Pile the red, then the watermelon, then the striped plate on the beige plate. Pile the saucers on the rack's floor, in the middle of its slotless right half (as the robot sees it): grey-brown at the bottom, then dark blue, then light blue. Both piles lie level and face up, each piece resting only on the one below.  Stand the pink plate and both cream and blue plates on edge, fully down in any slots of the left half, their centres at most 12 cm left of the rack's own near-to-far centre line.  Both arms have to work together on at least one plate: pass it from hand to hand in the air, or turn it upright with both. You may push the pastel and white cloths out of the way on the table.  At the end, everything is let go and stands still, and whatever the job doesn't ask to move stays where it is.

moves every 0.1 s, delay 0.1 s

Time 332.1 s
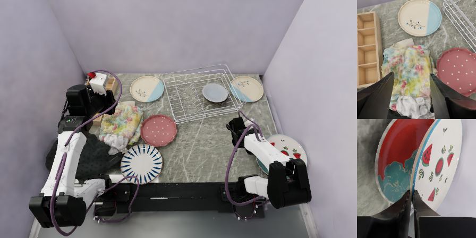C558 R604716340577559523561421495007 L431670378523543587597500475054

R496522505502500504494
R496520506502500504494
R496517506502500504494
R496516505502500504494
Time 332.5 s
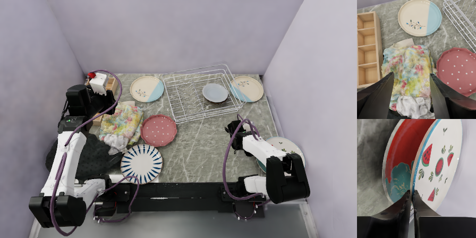C558 R604721340577559522561421496007 L431670378523543587597500475054

R496515504502500504494
R497515504502500504494
R497514504502500504494
R497514504501500504494
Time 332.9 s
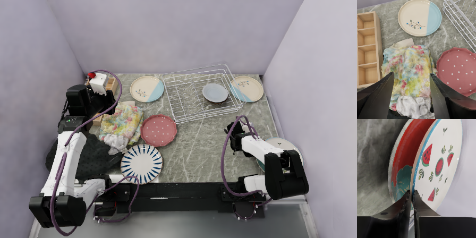C558 R604724340577559523561421495007 L431670378523543587597500475054

R496513503501500503494
R496511503501500503494
R497509502501500503494
R497506502501500503494
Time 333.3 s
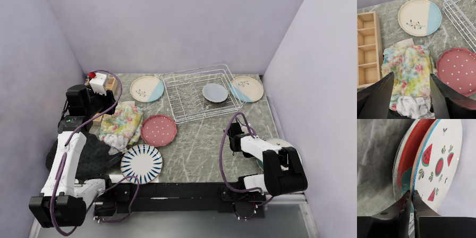C558 R604726340577559523562421495007 L431670378523543587597500475054

R497505503501500503494
R497505502501500503514
R497505502501500503508
R497505502500500503507
